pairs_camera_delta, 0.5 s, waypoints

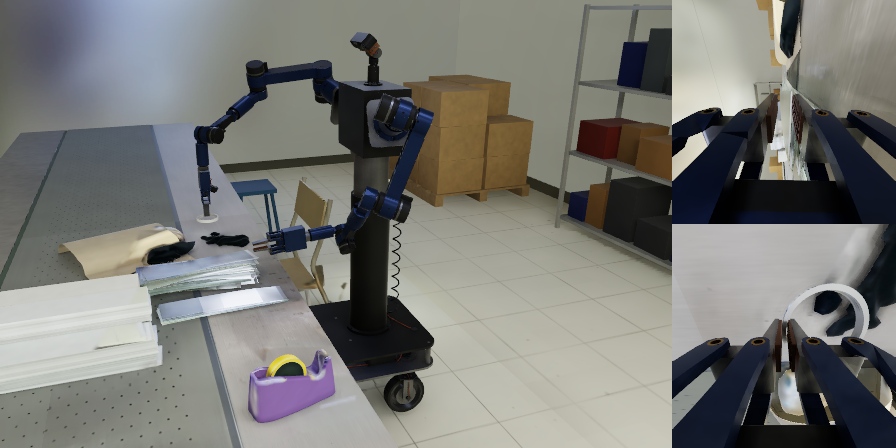R -535 -49 2442, 0 94 34, 31 32 -89, 5. L -286 81 2140, -94 19 -29, 9 93 34, 15. Base. Head 0 47. Camera 874, 0 -94 -34

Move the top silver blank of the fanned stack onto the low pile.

R: position x=+0 y=+0 z=+0 rotation rx=+0.1 ry=-0.1 rz=-0.1 grip=-5 | L: position x=-2 y=+4 z=+0 rotation rx=-0.8 ry=-0.5 rz=+0.7 grip=-1 | base forward=+0 left=+0 turn_left=+0.0
